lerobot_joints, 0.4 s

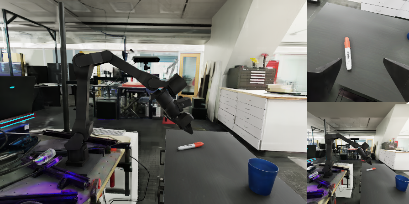R joints 12 95 65 -22 -3 -4, 420 102 119, 59 19 -78, 30 -95 0, 84. Camera 322 -539 333, -6 98 -16, 100 7 2
{"j1.pos": 12.4, "j2.pos": 94.8, "j3.pos": 65.1, "j4.pos": -22.3, "j5.pos": -3.1, "j6.pos": -4.2, "grip.pos": 97}

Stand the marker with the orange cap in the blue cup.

{"j1.pos": 17.4, "j2.pos": 104.9, "j3.pos": 61.3, "j4.pos": -13.4, "j5.pos": -4.8, "j6.pos": -6.6, "grip.pos": 97}
